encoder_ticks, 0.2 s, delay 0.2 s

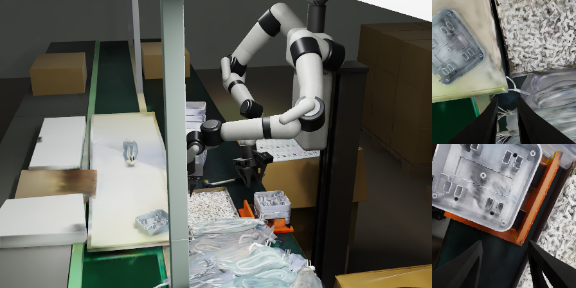R joints -43 10 -92 -104 6 56 -30, 226 138 121, -10 29 -95, 93 37 2, 44. L joints -22 52 -26 -98 -25 7 -80, 475 257 167, -3 -19 -98, -98 18 0, 19. Camera 679 1745 944, -18 -91 -38, -98 20 0
1564,2165,999,866,2112,2689,1701,44,1800,2637,1755,932,1763,2123,1139,19

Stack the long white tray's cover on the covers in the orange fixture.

1490,2196,958,858,2084,2591,1633,45,1803,2592,1741,963,1778,2204,1182,20
